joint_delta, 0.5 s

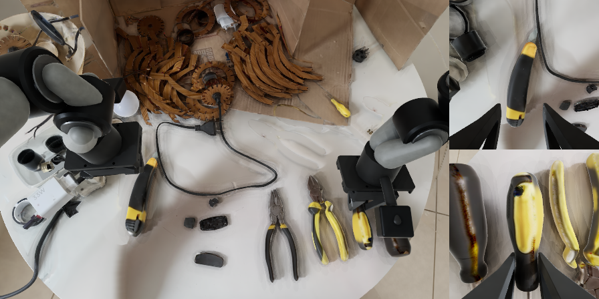R joints -54 14 -55 -38 -47 -78 -63, 422 -145 30, -33 0 -94, 1 100 0, 21. L joints -74 29 -91 -49 122 57 10, 465 242 95, 0 -12 -99, 4 -99 12, 39. Camera 280 79 603, 39 1 -92, 1 -100 -1

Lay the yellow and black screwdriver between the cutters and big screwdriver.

R524485544513452488499479 L500500500500500500500501
